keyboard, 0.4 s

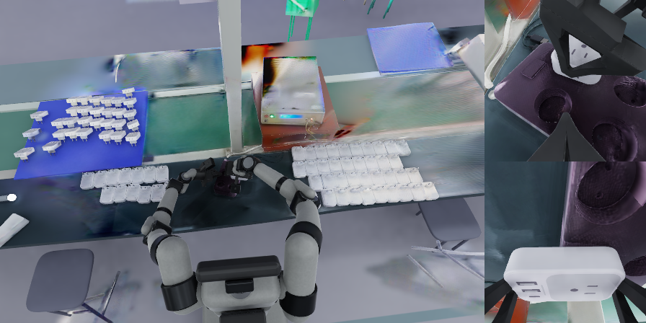R -36 1194 699, 4 94 35, -99 -1 15, 82. L -134 1202 694, 83 49 26, 29 2 -96, 0. Camera 1255, -2 84 54, 100 2 0

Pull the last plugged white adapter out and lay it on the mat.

R> d1 r22 x41 L> r2
